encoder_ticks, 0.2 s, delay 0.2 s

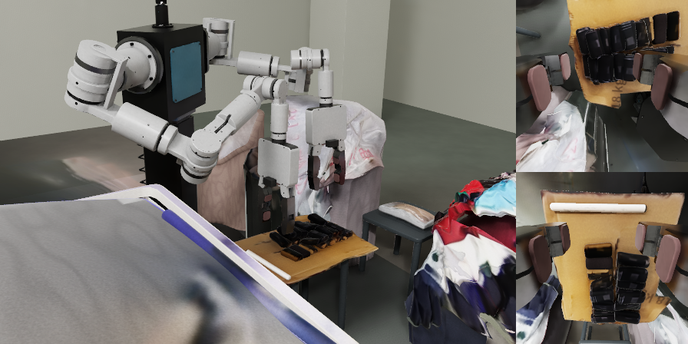R joints 155 -101 22 76 58 -110 18, 431 -90 149, -2 -3 -100, -84 54 0, 101. L joints 6 79 -8 -82 -81 91 -32, 539 174 209, 8 -6 -100, -64 -77 0, 102. Camera 951 -1673 940, -32 88 -34, 94 34 0
3807,896,2302,2915,2711,794,2257,101,2114,2949,1955,1115,1129,3083,1681,102

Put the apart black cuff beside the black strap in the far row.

done
